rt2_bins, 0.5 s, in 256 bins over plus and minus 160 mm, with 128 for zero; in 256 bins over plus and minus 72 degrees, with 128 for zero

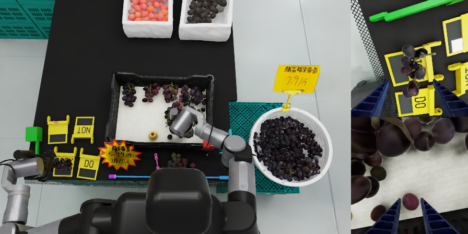R 395 -56 37, 7 0 -100, -26 -97 -2, 36. L 224 572 105, 17 10 -98, 97 -19 15, 78. Camera 79 -8 1394, 29 -1 -96, 1 -100 2

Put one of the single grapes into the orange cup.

0 128 128 126 128 128 128 192 128 128 128 128 128 128 63
